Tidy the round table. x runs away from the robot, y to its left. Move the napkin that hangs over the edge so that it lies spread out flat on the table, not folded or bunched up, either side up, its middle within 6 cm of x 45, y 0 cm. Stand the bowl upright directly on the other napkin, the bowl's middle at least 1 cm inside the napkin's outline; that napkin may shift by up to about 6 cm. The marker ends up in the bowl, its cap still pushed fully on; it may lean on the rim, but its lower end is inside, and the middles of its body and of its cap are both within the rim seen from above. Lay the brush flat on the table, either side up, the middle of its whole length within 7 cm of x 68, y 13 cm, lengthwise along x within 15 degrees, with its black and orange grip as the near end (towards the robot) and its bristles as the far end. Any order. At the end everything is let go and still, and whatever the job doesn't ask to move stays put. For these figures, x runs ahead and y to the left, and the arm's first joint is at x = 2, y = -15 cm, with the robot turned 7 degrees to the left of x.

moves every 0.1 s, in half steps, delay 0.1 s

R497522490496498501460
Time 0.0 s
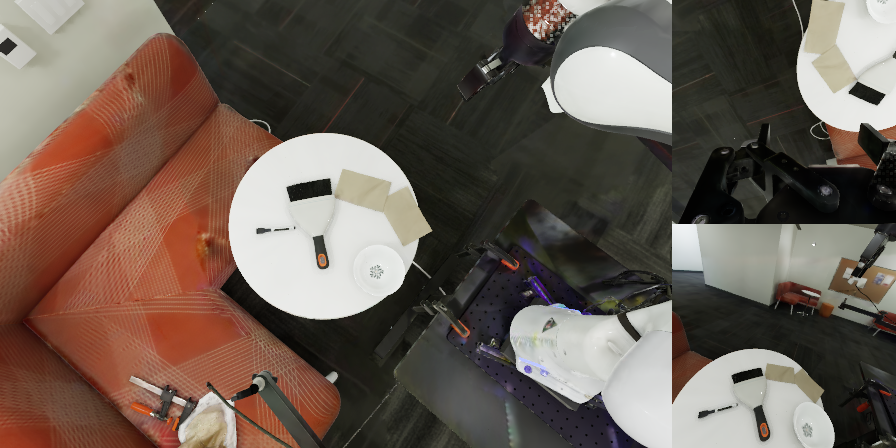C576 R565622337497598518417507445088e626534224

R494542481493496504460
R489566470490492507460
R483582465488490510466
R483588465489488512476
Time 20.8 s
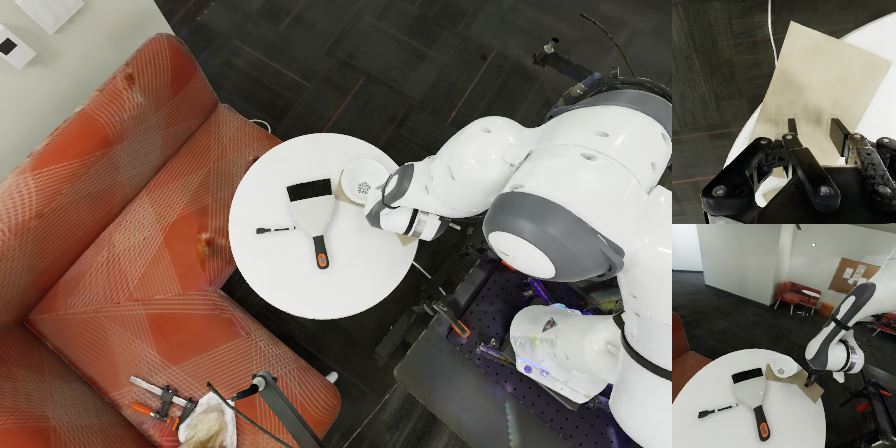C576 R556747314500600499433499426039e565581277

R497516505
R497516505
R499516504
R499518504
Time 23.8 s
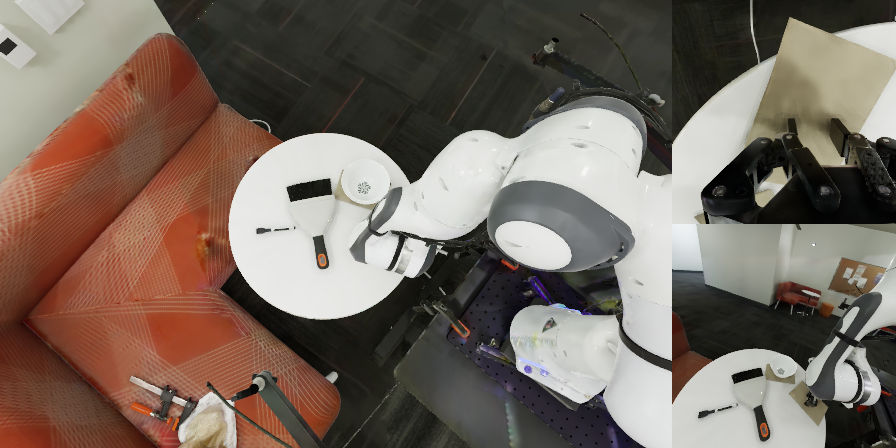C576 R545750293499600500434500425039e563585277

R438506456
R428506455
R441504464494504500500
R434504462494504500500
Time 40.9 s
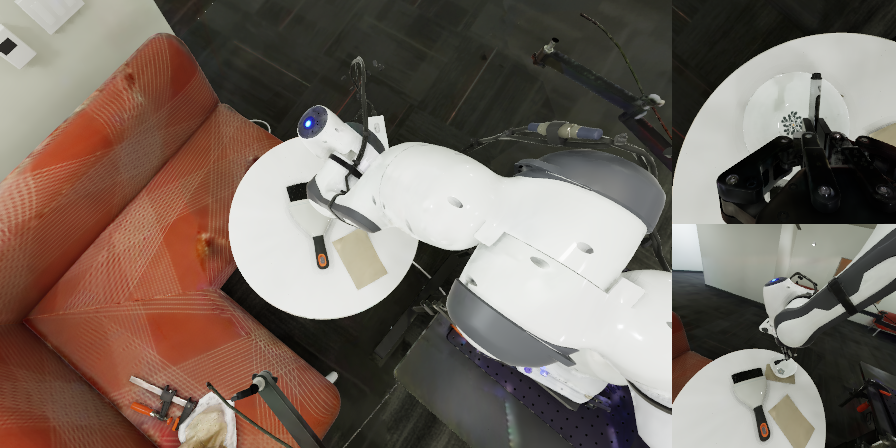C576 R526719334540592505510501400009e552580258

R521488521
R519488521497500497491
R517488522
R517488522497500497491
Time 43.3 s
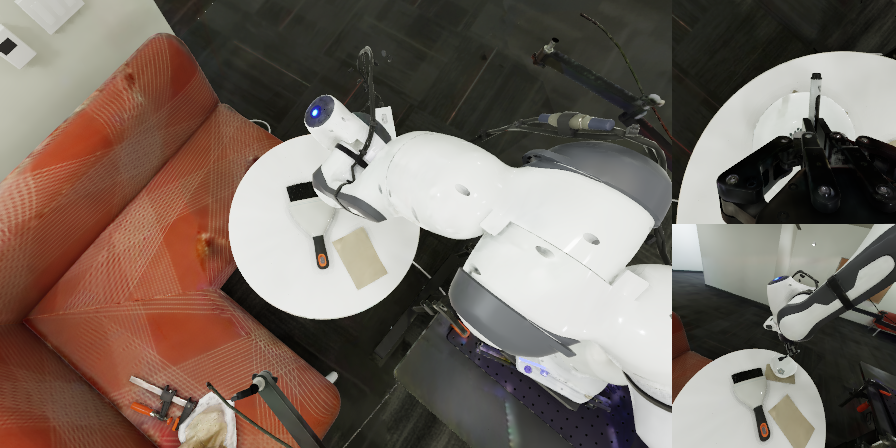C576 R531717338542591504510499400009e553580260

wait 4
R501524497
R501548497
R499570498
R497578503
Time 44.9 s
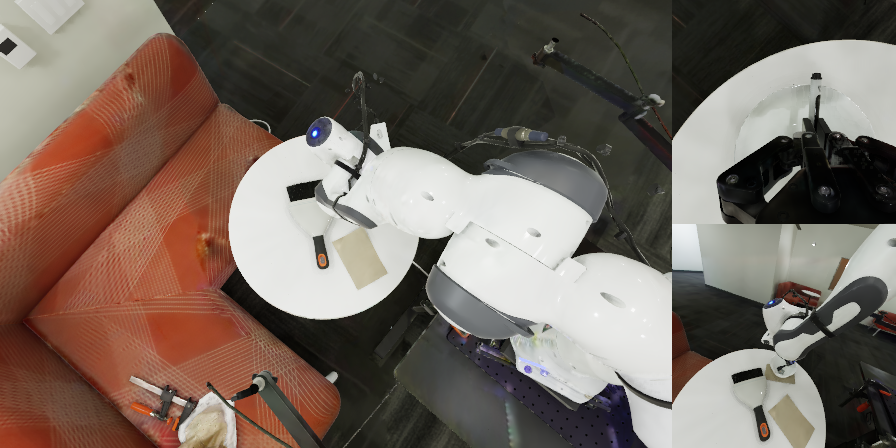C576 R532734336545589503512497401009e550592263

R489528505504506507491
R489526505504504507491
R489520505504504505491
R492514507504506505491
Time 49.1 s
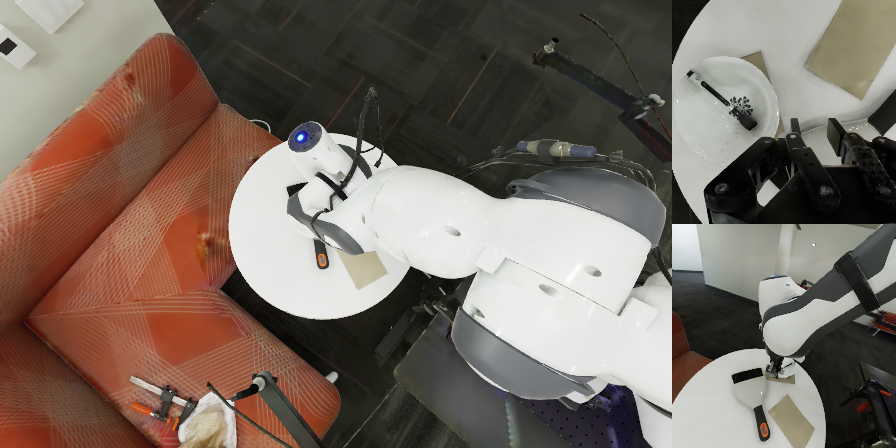C576 R506721313521598493438508422034e551578251

R467502441510552512528
R467504441510552512528
R465508442510552512524
R465510440510550512515
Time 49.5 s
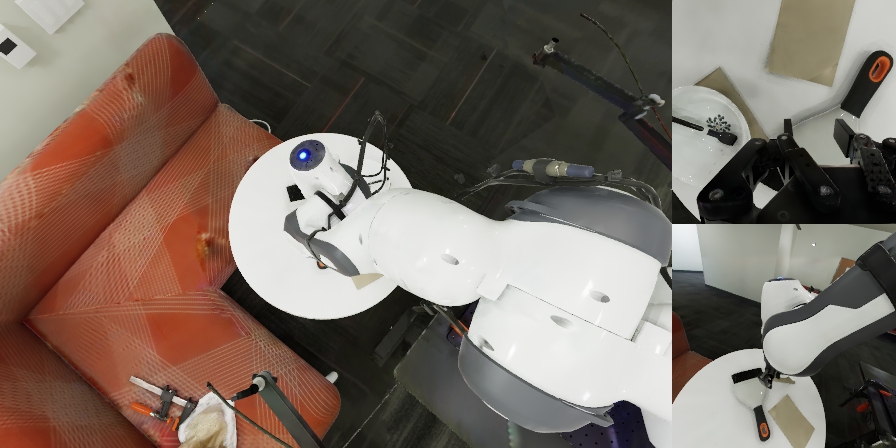C576 R501722305514599494421507439052e550576246

R465514442510548512505
R469514449507542510500
R474512458507536508500
R480512469506530506500
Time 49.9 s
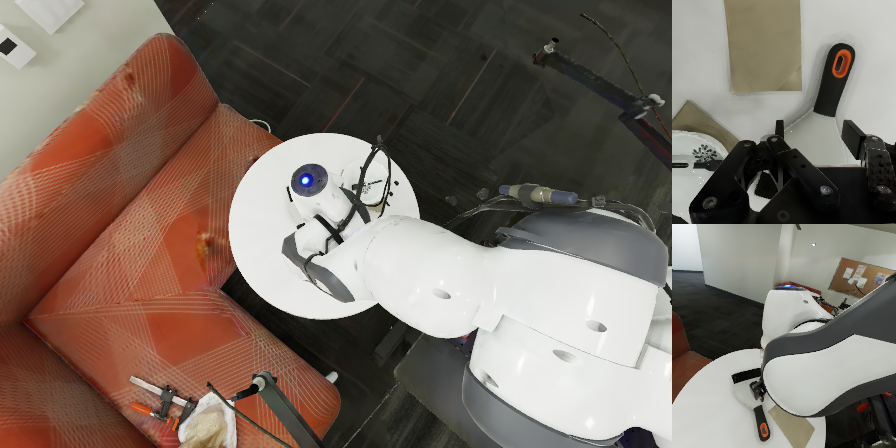C576 R495725295506600496408504462062e549576241

R484510476504524507500
R486510481504520505500
R488510483503516503500
R487510485503514503500
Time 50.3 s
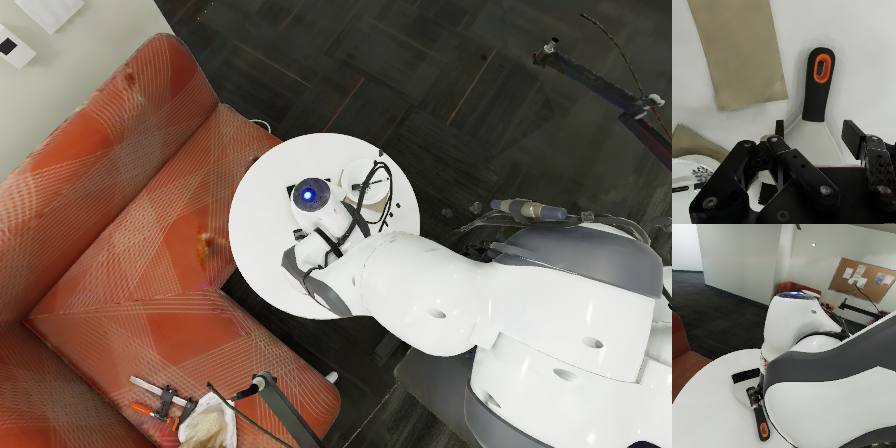C576 R493726292502600498404502473062e549576238

R488510489503510501500
R488512489503510501500
R488514489503510503500
R491514492503508501500
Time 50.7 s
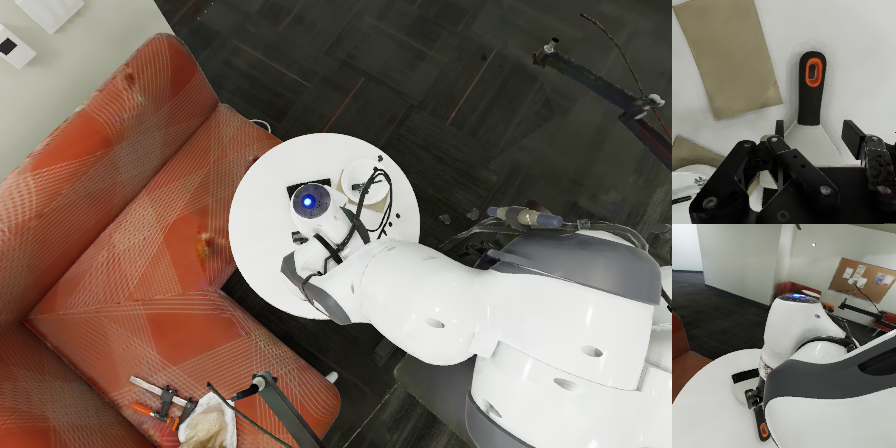C576 R491726290500600499402500479062e548576237

R494514495
R496512499
R494512502
R495512504
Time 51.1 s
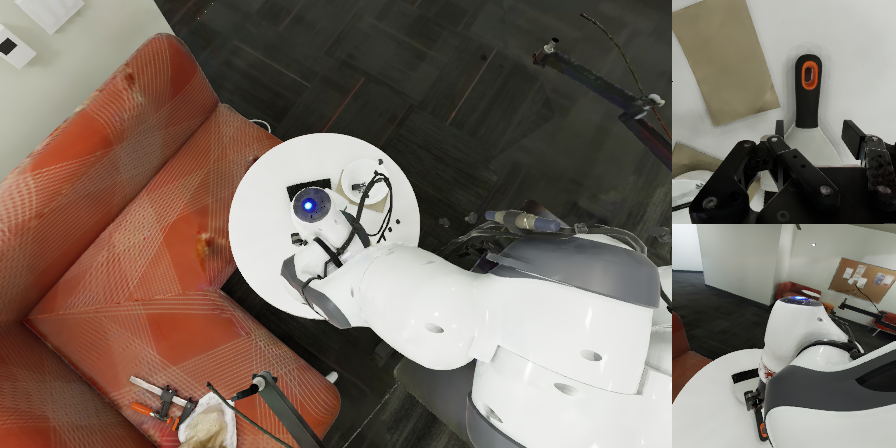C576 R491726289500600499402500481062e548576236

R495512504
R495510504
R492506502
R492504502
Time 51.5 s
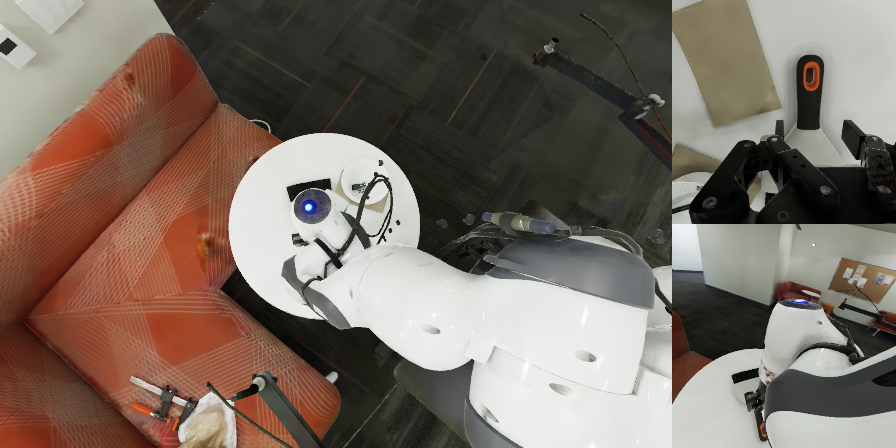C576 R491727289501600500402500481062e548577236

R493500504
R497500503
R499498504
hold
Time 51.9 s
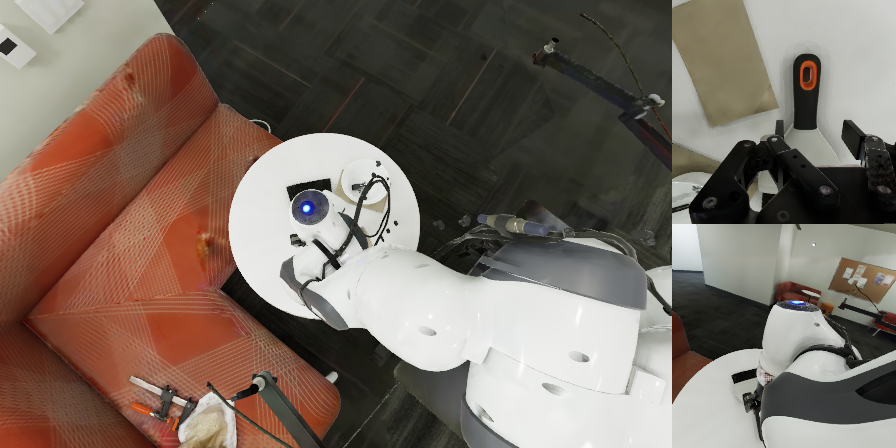C576 R490728289500600500402500481062e547577236

hold
hold
hold
hold
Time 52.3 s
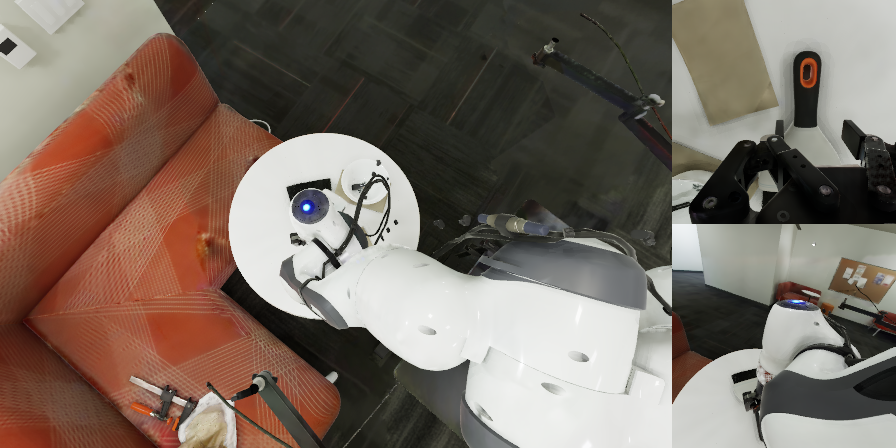C576 R490728289500600500402500481062e547579236

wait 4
R501524497
R499548498
R497568499
R494578500
R489574504
R486562509
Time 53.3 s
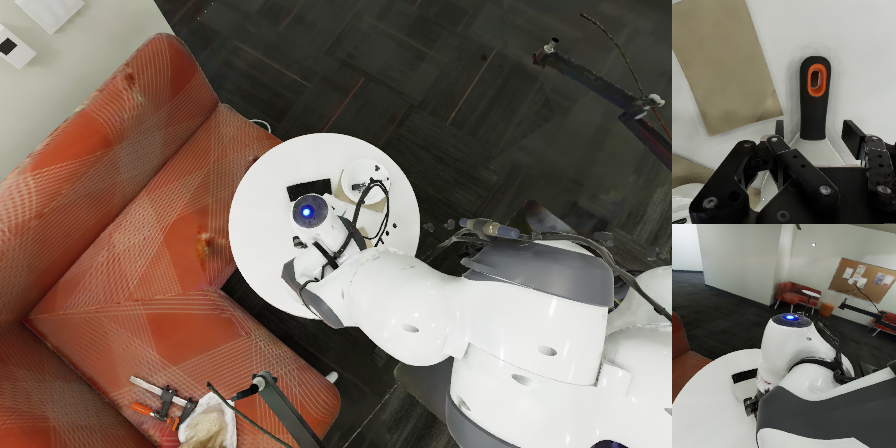C576 R492737288503600500402503482062e545584237

R484550509500498506500
R483534507500498506500
R483528505500498506500
R483524505500498506500
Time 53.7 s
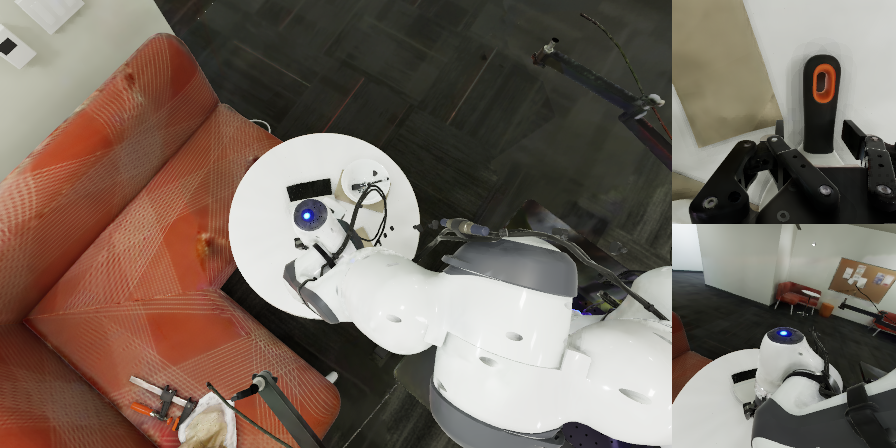C576 R492743289503600500402503482062e543589238

R485524505500498506500
R487524504500498506500
R487526504500498506500
R489522504500498506500
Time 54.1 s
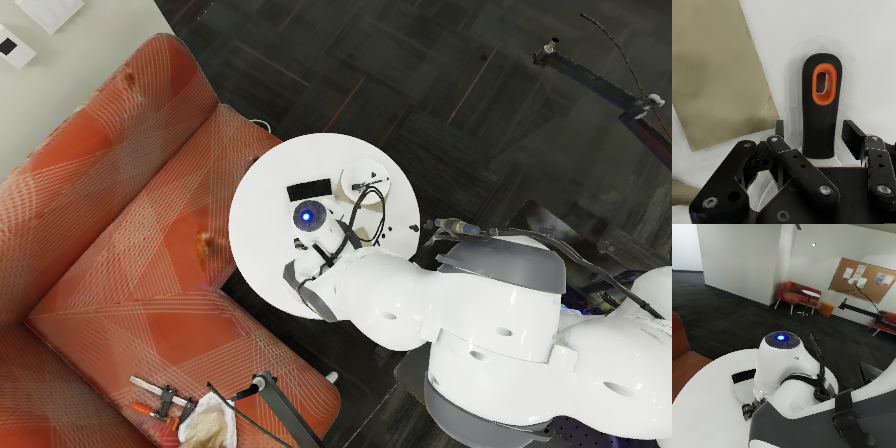C576 R491745289503600500402503482062e542591239

R489516504500498506500
R489510504500498506500
R488506502500498506500
R488504502500498506500
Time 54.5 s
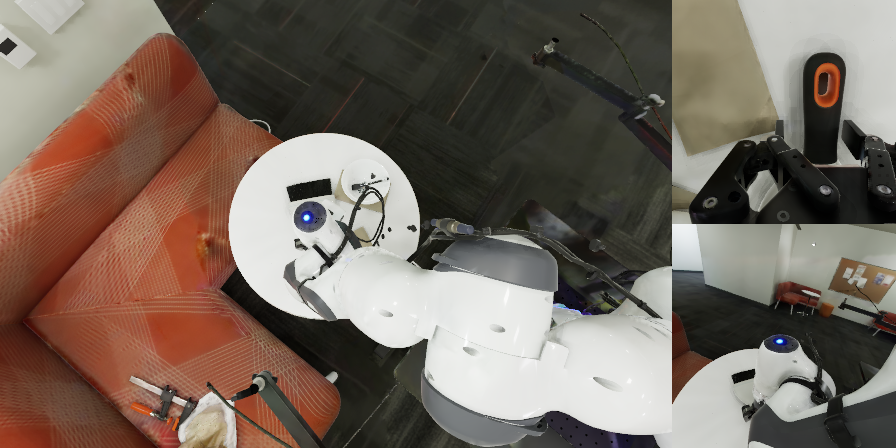C576 R491747289503600500402503482062e542593240

R490504503500496506500
R495502504
hold
hold
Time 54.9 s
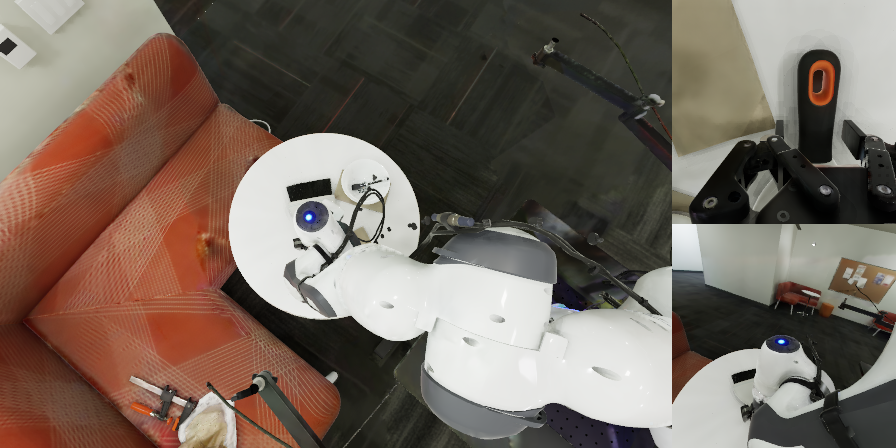C576 R490748290500600500402500481062e542593241

hold
hold
hold
hold
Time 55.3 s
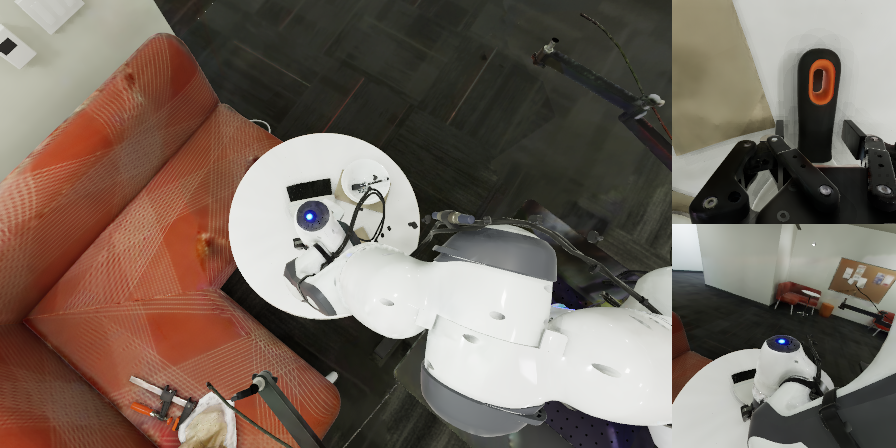C576 R490748290500600500402500480062e542593241

hold
hold
R502500499500500500460
R502500499500500500460
R502500499500500500460
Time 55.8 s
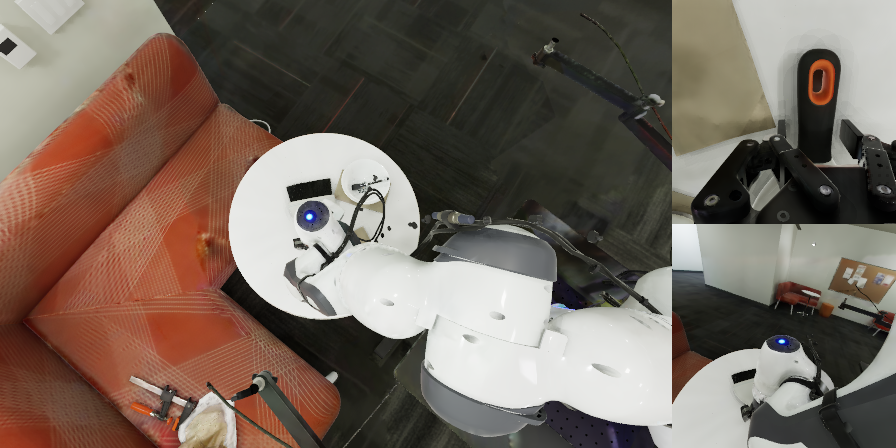C576 R490748290500600500402500480048e542593241

R502500499500500500460
R502500499500500500463
R502500499500500500465
R502500499500500500465
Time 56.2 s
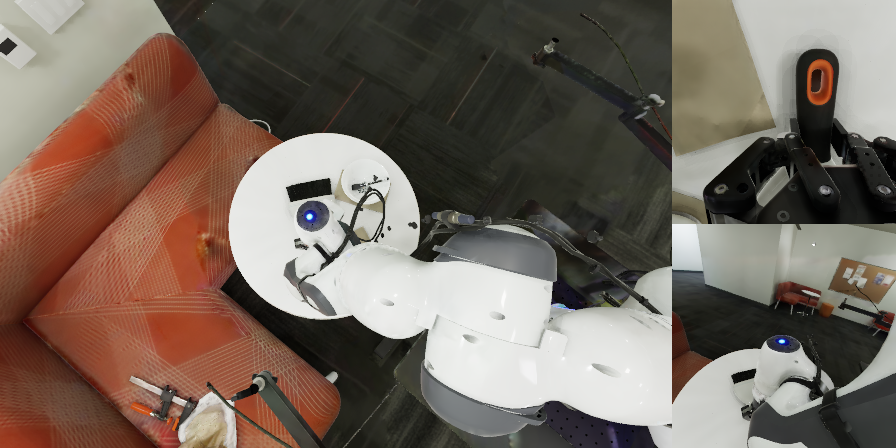C576 R490748290500600499402500480035e542593241

R502500499500500500465
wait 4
R502476499
R499454498499498498490
R486434496499488498490
R473414494501478497490
R462422491499466498490
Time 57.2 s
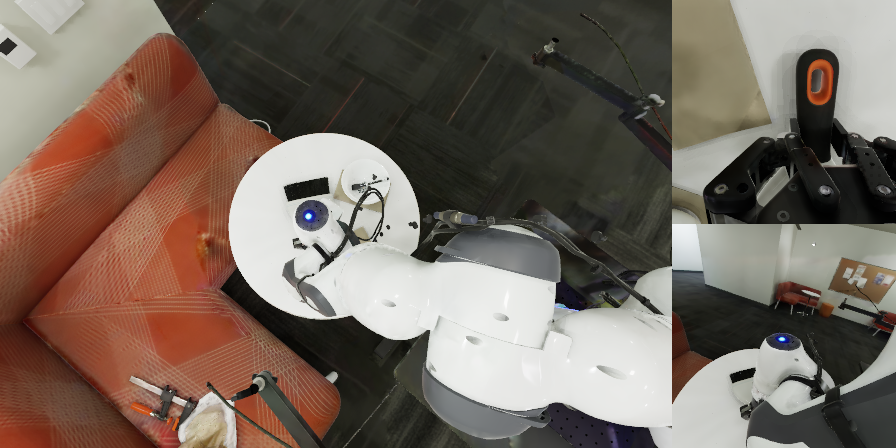C576 R487744290498600501403498476035e543591241

R456436486498456494490
R450458488498452494490
R441472491498450494490
R437488494498448494490
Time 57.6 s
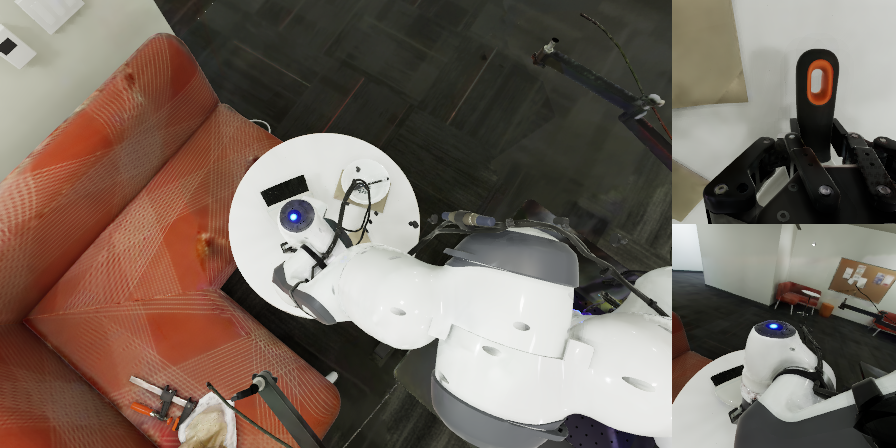C576 R479737288498600501411498455035e543588240

R436500495498448494490
R447524498498460494490
R461538504498472494490
R473544506498482494490
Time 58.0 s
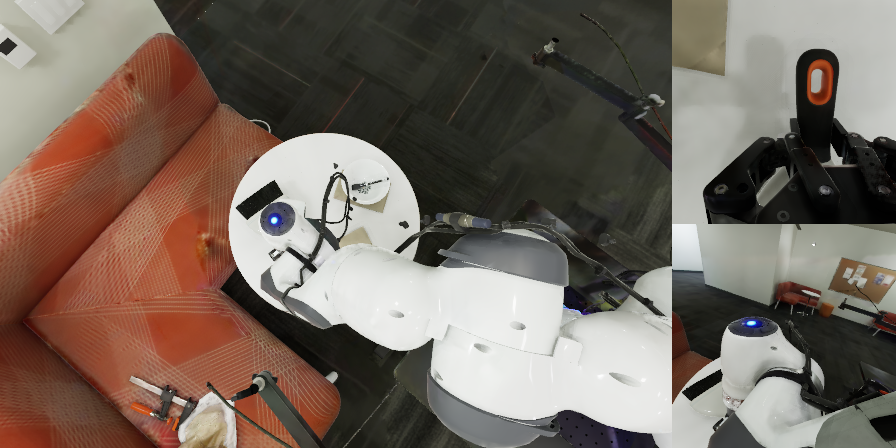C576 R471738286498600500423499437035e542592240

R478540509498486494490
R480530508499490496490
R483522507499492496490
R486516509499494496490
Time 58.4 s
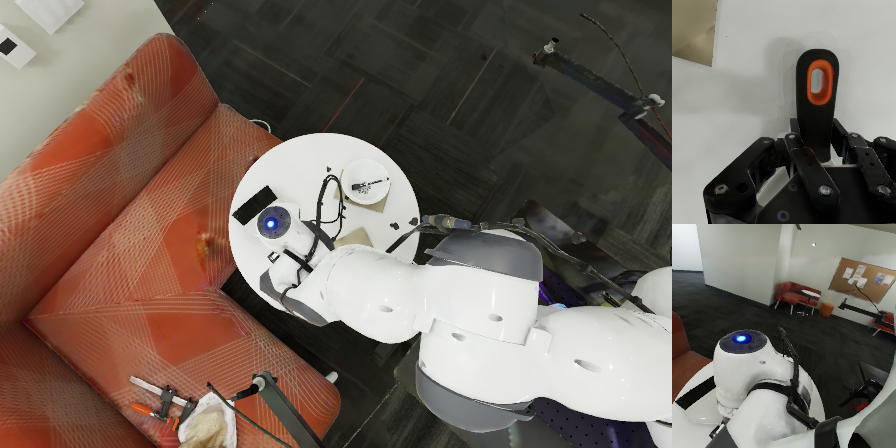C576 R470744286498600500426499433035e541597241

R490514507499494496490
R490516507499496496490
R492514507
R492510507
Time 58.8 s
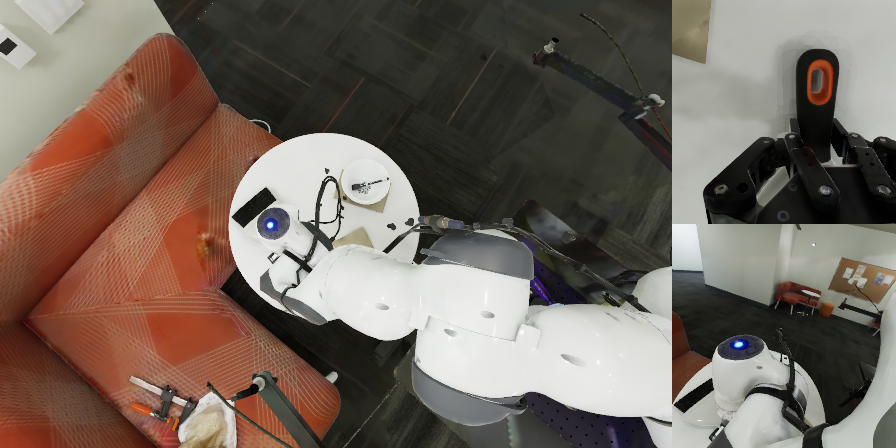C576 R469747286499600500427499432035e540600242

R492504507
R492500507
R492496507
R492496509
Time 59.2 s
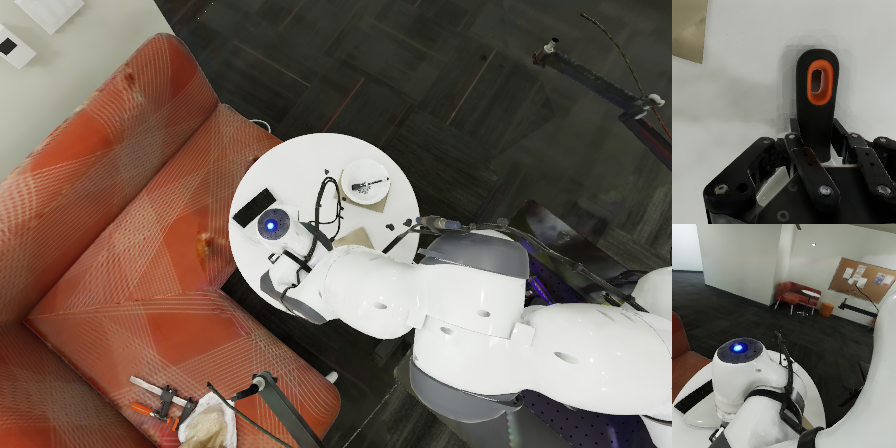C576 R469748286499600500427499432035e540601242

R495496506
R497498503
hold
hold
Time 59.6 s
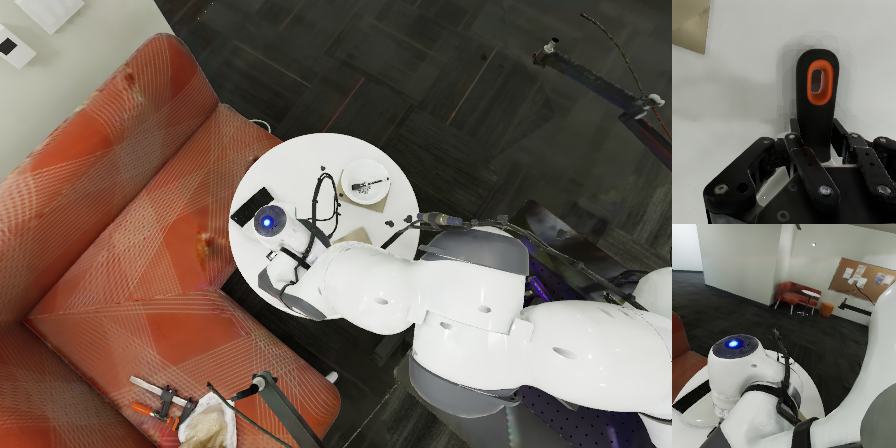C576 R468747287500600500428500430035e540602243

R501502497
hold
hold
hold
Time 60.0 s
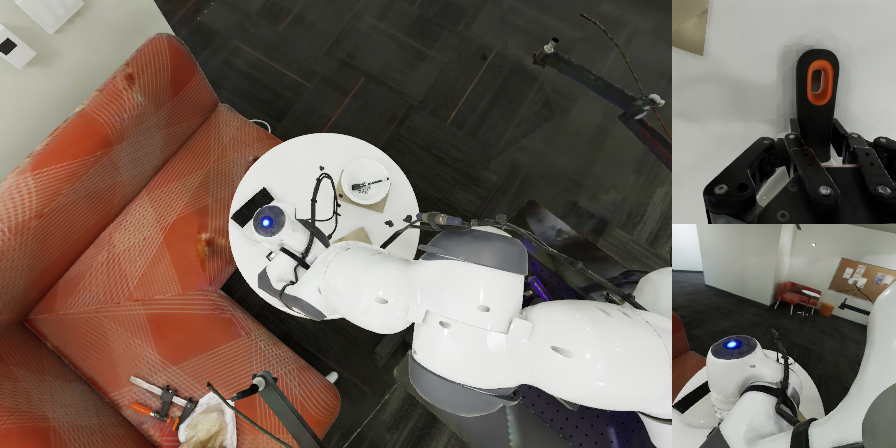C576 R468747287500600500428500431035e540602243

hold
hold
R500498500500500500521
R500498500500500500521
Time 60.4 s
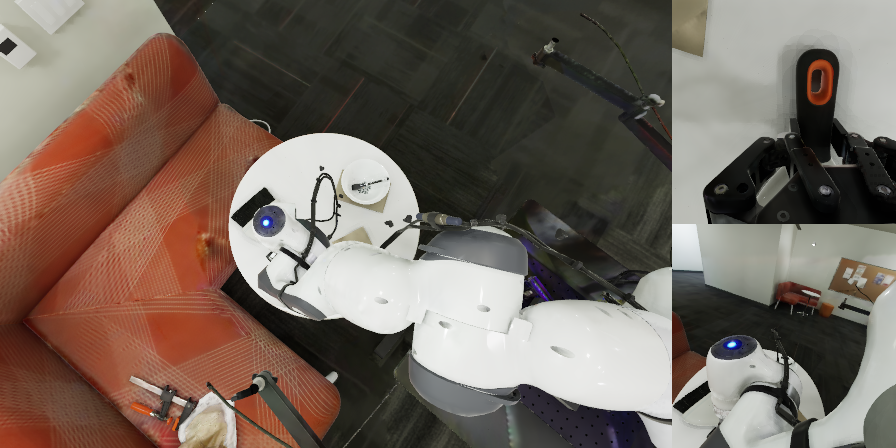C576 R468747287500600500427500431035e540602243

R500498500500500500521
R502500499500500500513
R504500499
R504500499
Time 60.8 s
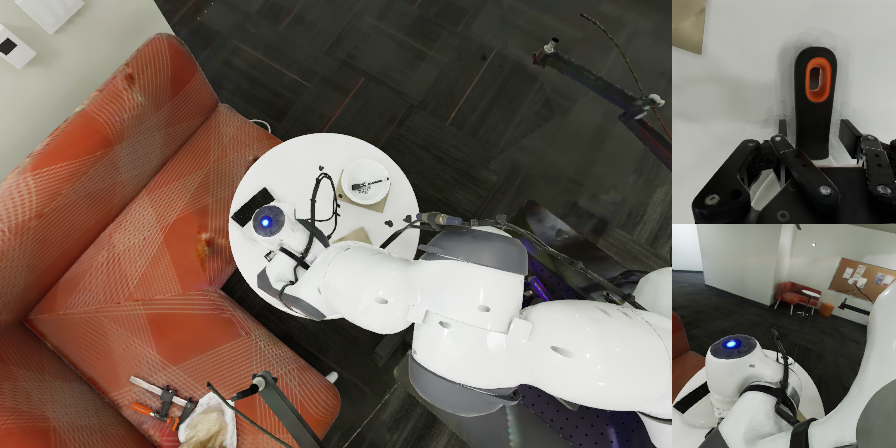C576 R467747287500600500427500431056e540601243

R504500499
R504500499
R504500499
R504500499
R504500499
R504500499
R504478499
R504456499
R509416503500500500531
R518380509499500498532
R539360526499498498528
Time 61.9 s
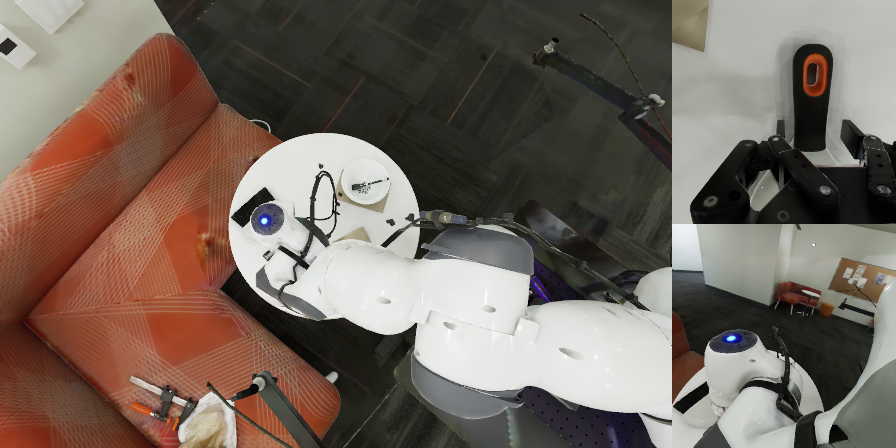C576 R467741288499600500427499431070e542596243

R562356539499498498518
R577368545499498496508
R586382547
R573410534497496499500
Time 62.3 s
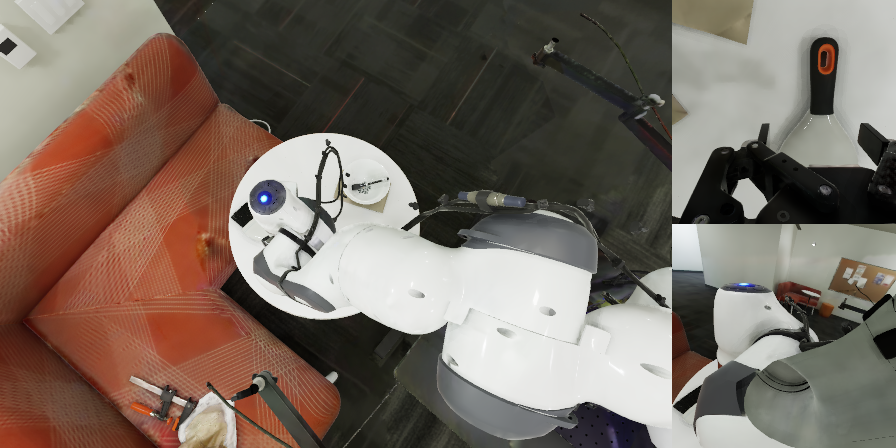C576 R473722296500600501426501433088e547582244

R560430523497494499500
R540456507497494499500
R525474499497492499500
R515486495498492501500
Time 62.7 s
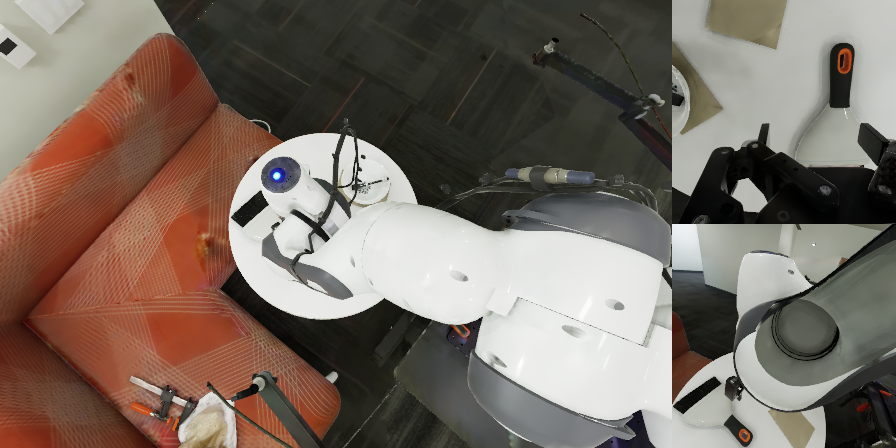C576 R479715300500600500426501433088e551575245

R511490495498492501500
R507490496498494501500
R503488497499494503500
R501488497
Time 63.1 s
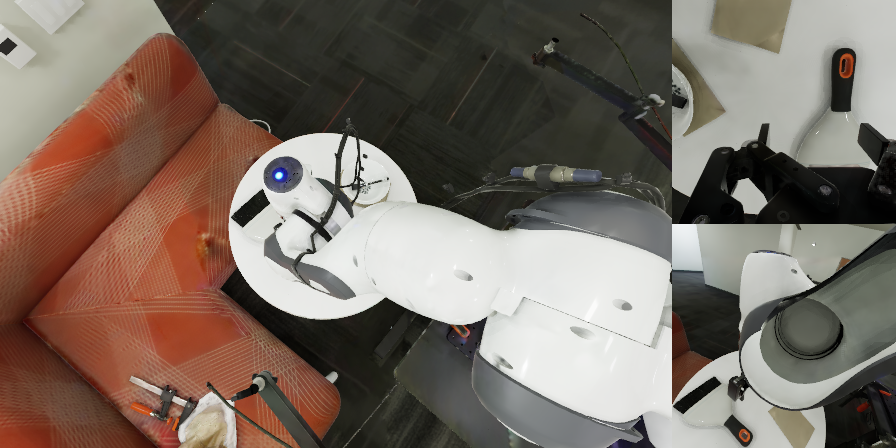C576 R480715299501600500426501432088e551574245

R502492499
R502496499
hold
hold
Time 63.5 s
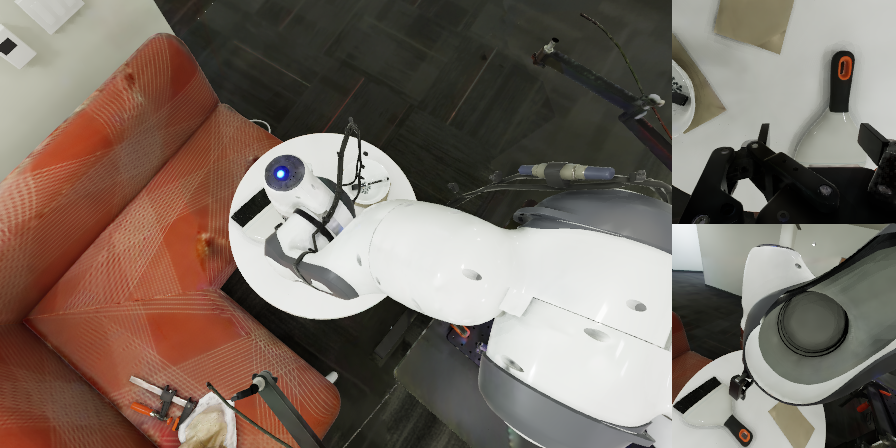C576 R481713299500600500428500431088e552572245

R496504501
R494504502
R494502500
R494502500
R494502502
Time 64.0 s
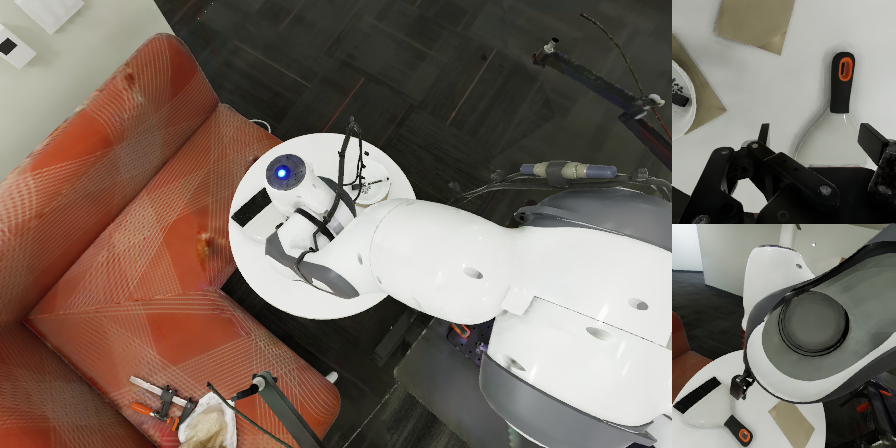C576 R481713299500600499428500431088e552572245

R494502502
R496502501
hold
hold
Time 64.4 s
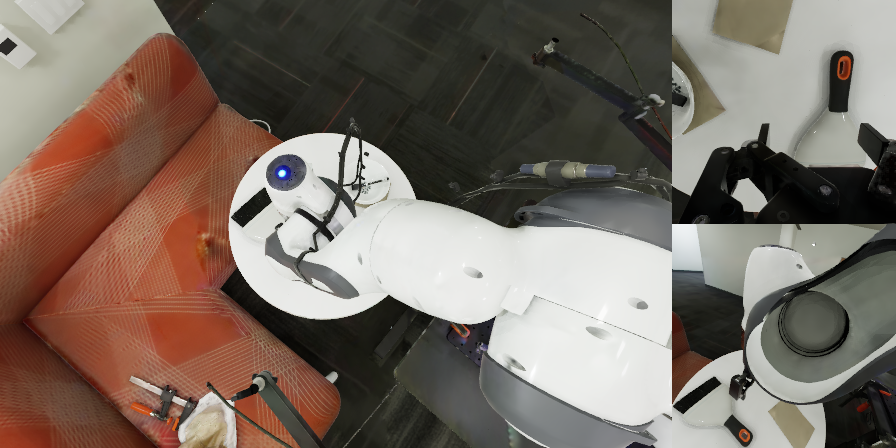C576 R481713299500600499428499431088e552572245

hold
hold
hold
hold
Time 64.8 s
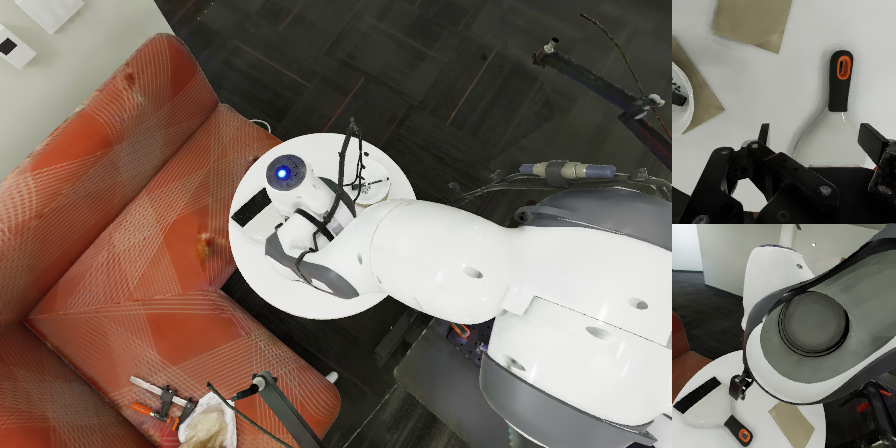C576 R481713299500600500428499431088e552572245

hold
hold
hold
hold
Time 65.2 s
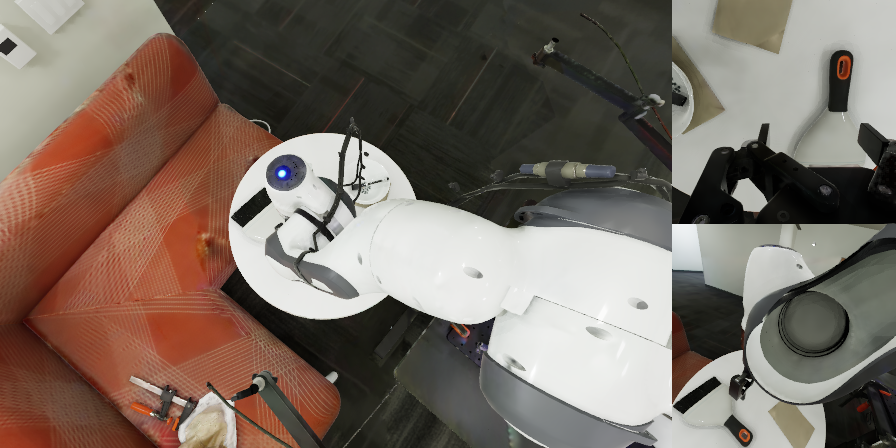C576 R481713299500600500428499431088e552572245

hold
hold
hold
hold
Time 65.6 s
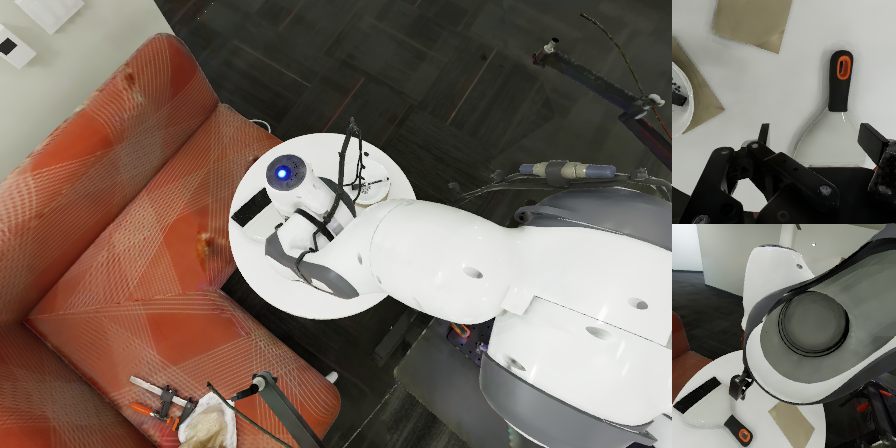C576 R481713299500600500428499431088e552572245

done
